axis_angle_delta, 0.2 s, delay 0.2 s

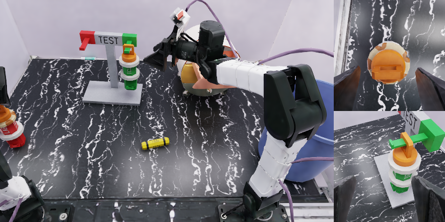R 412 -4 277, 39 92 -2, 92 -39 -1, 70. L 258 447 193, 65 11 -75, 17 -98 0, 70. Camera -254 -10 708, 69 -6 -72, -2 -100 6

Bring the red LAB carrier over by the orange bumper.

right position: 0.0 0.0 0.0; rotation: 0.39 -0.91 0.12 0.1; gripper: 7.0
left position: 0.1 0.1 -0.9; rotation: -0.07 0.48 0.88 1.7; gripper: 7.0
